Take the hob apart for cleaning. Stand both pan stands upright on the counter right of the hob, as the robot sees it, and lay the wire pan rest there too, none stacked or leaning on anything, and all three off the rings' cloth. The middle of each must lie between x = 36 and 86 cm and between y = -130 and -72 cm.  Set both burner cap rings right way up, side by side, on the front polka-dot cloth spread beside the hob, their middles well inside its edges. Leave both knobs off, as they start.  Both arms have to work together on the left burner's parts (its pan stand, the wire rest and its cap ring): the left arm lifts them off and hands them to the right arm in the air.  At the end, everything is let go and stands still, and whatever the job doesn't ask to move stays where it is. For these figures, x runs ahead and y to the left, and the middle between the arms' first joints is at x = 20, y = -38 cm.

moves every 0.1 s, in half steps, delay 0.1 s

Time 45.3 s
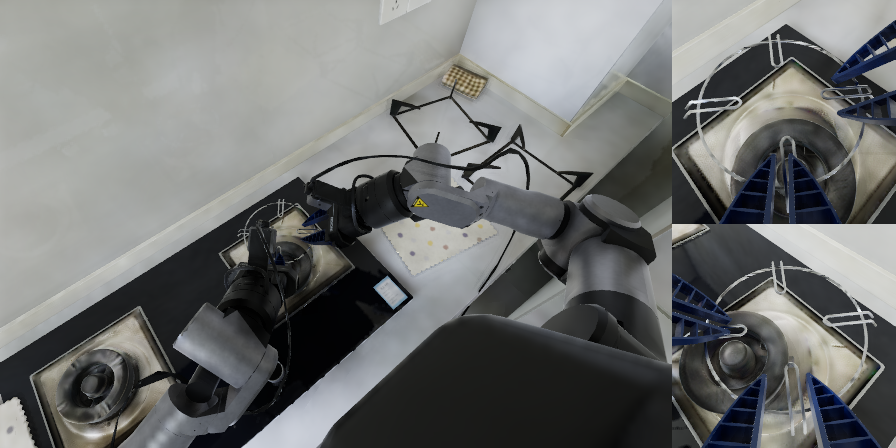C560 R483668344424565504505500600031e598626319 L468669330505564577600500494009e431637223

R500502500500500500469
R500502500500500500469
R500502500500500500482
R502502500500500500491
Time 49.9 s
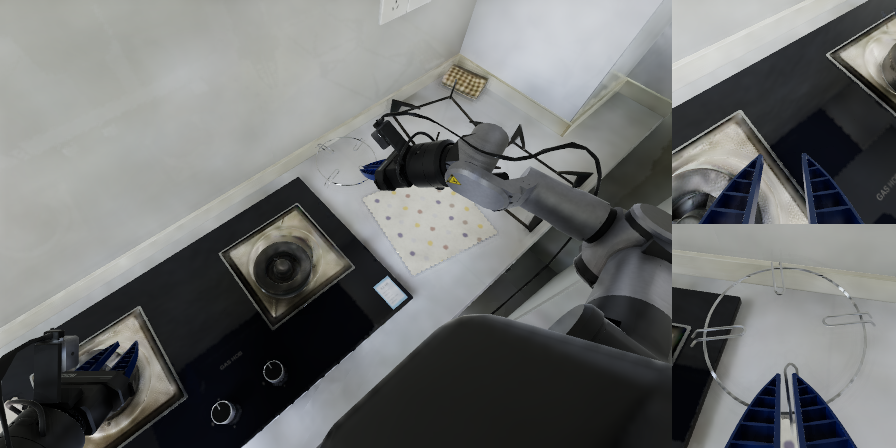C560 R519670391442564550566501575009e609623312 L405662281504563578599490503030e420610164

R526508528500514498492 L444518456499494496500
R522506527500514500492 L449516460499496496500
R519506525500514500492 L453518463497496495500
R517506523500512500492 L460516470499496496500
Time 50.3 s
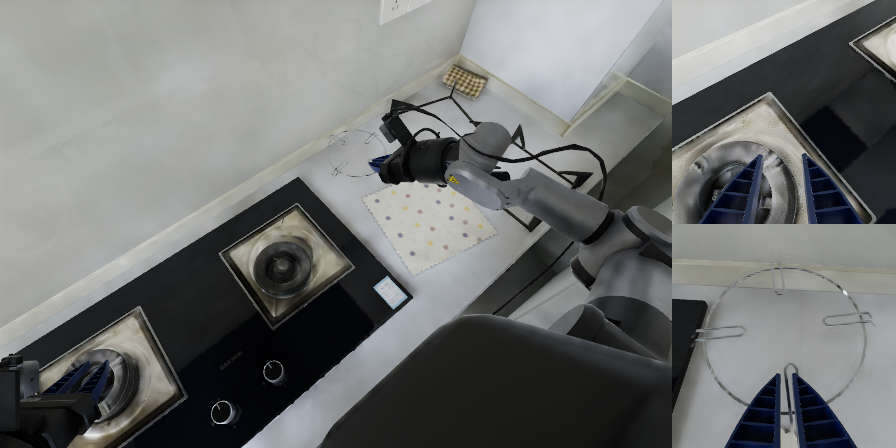C560 R523671396447564555572500569009e608624312 L396664275503563577599489505030e421610162

R515504520500510500492 L466514471
R516504518498510500492 L471514474
R514504518498508500492 L473514476499496496500
R514502518500508500492 L475512478499496496500
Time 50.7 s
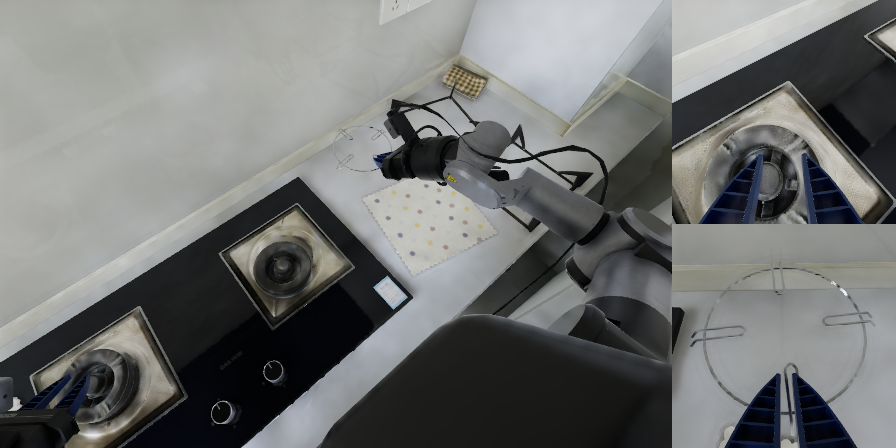C560 R526672400451565558577501564009e607625312 L390665271503563578599488506030e422612161

R512504516500508500492 L478512481
R507504507 L488510486
R505502507500502498492 L490510488
R507504509500504498492 L488510486
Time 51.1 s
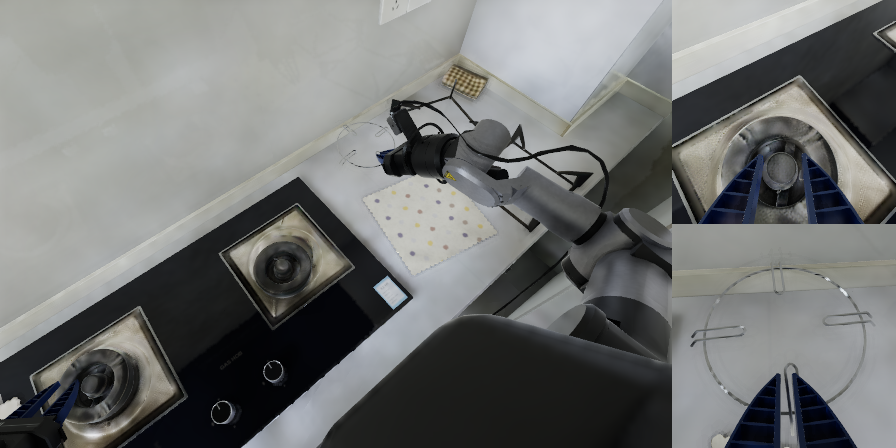C560 R527672402453565561580501561009e606626313 L386666268503563577599487507030e423613161

R507504507 L492508489
R506504503500502500492 L493506491
R505504505500504500492 L493508489498498498500
R507504505 L492508489
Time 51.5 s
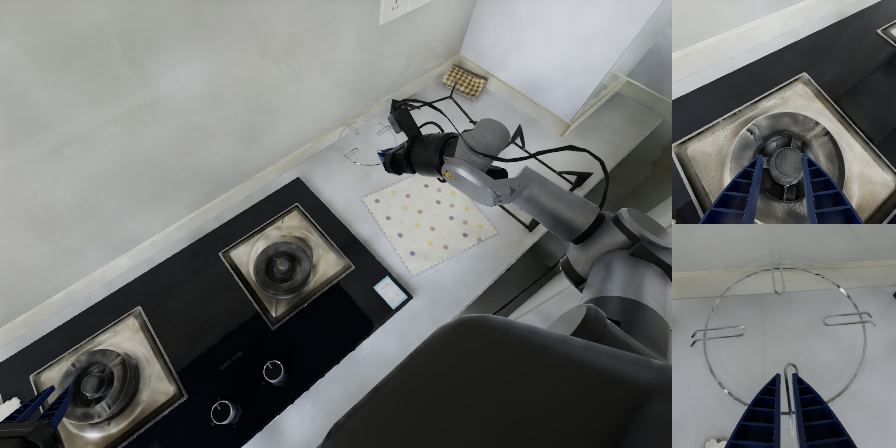C560 R528673403455564562581500559009e606626313 L384667267503563577599487507030e423614161

R507504505498504500491 L492508489e504512501
R507502507 L492508489e504514501
R503502507 L493508491
L497508493
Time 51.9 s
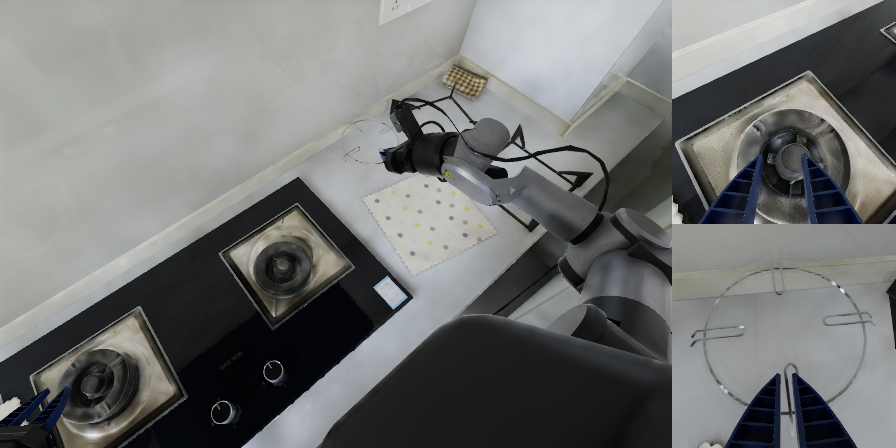C560 R529673405456565562582501557009e606626313 L383667266503563577599487507030e423616161

L501508494
L501508496
L501508496
L501508496
L501506496
L501506496
L501504496
hold
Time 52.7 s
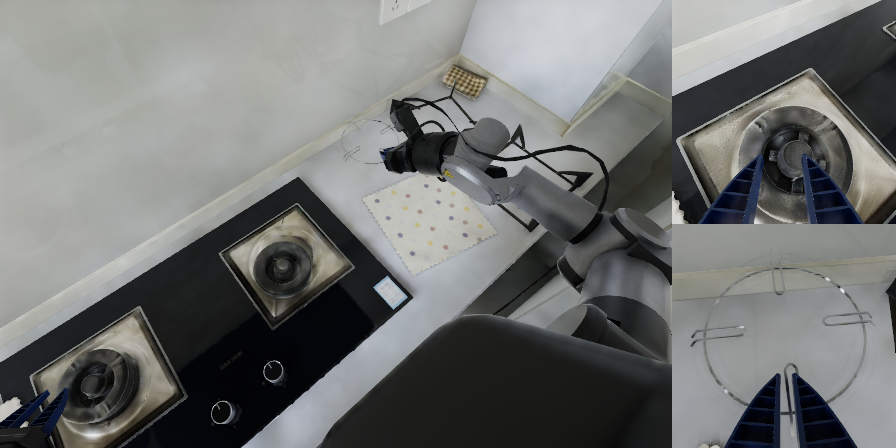C560 R529673405456565562582501557009e606626313 L383668265503564577599486508030e423616161

hold
hold
hold
R500506500 L500500500500500500540
R500512500 L500500500500500500540
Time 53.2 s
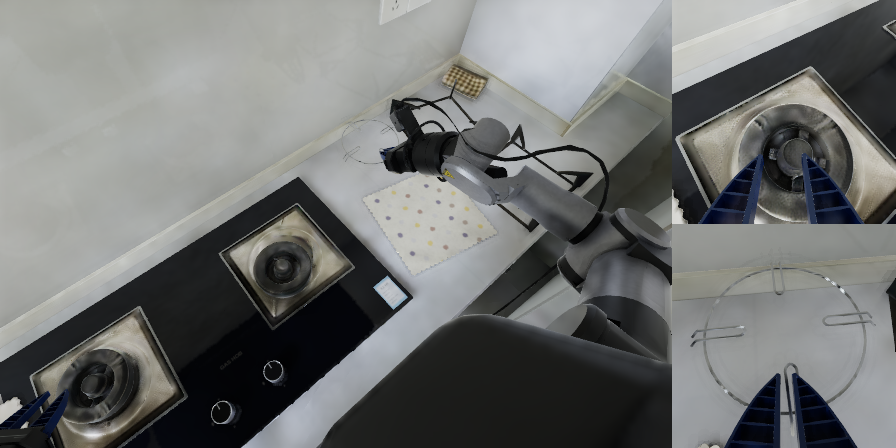C560 R529674405456565562582501557009e605627313 L383668265503564577599486508054e423616161

R502520500500502500491 L500500500500500500540
R502524500 L500500500500500500535
R502530498 L499506504500500500522
R504532499 L499512506500500500509
